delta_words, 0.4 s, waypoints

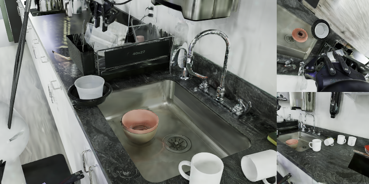R -138 292 1000, -15 96 23, -81 -26 53, 30. Camera 727, 0 50 87, 100 0 0

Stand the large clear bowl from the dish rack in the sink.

R left 62 up 12 away 150 ccw 28 tipright 1 open 5
